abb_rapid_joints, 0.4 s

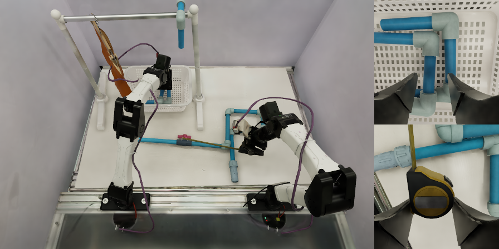R joints 12 72 54 -60 -24 -64, 208 -220 116, 8 44 -90, 98 -21 -2, 54. L joints -16 135 119 -38 -12 -13, 561 179 81, 60 5 -80, 3 -100 -4, 44. Camera -164 49 967, 49 0 -87, 0 -100 0
T_ROB_R: MoveAbsJ [11.9,71.9,53.6,-60.5,-24.2,-63.5], vmax, fine, tool0;
T_ROB_R: g_MoveTo 54.5;
T_ROB_L: MoveAbsJ [-15.9,135.3,118.8,-37.8,-12.3,-12.8], vmax, fine, tool0;
T_ROB_L: g_MoveTo 43.9;

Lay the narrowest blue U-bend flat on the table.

T_ROB_R: g_MoveTo 30.0;
T_ROB_L: MoveAbsJ [-26.6,107.0,84.9,-19.9,-22.4,-16.5], vmax, fine, tool0;
T_ROB_L: g_MoveTo 43.8;
